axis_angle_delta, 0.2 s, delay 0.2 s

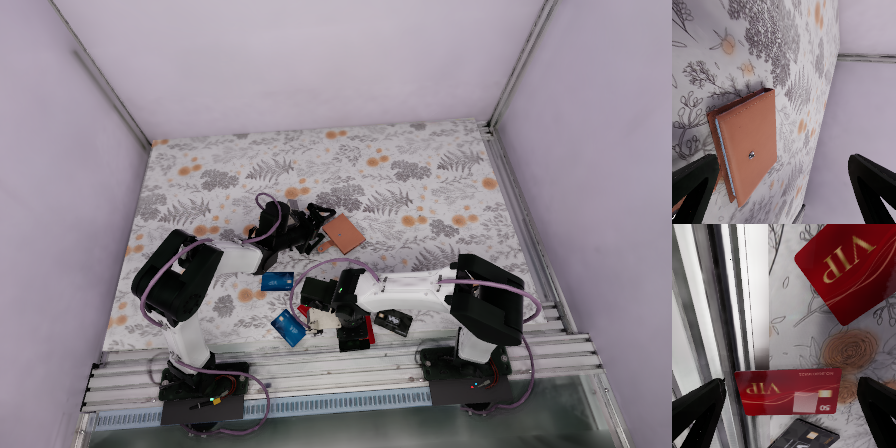R 99 -43 31, 0 -1 -100, 100 5 0, 92. L 363 2 65, 47 -75 -46, 26 -38 89, 93. Camera -119 -12 912, 50 -1 -87, -7 -100 -2

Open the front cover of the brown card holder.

right gripper: 9.3
left position: 0.8 -0.8 -1.1; rotation: -0.39 -0.51 0.76 0.8; gripper: 9.3
